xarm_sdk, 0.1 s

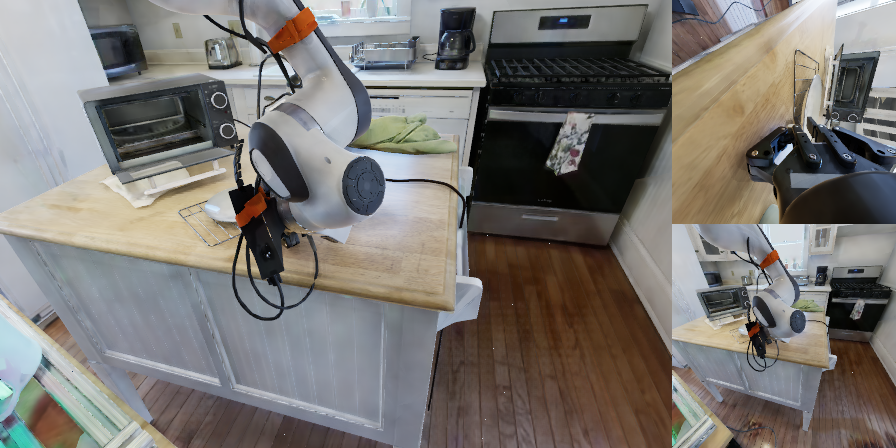R 451 -110 24, 29 81 -51, 18 48 86, 20. Camera 25 -564 383, 70 47 -53, 53 -85 -5
arm.set_servo_cartesian([451.2, -110.4, 24.3, 120.7, -0.5, 160.0])
arm.set_gripper_position(195)

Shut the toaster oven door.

arm.set_servo_cartesian([442.2, -120.4, 63.5, 118.5, -0.3, 160.0])
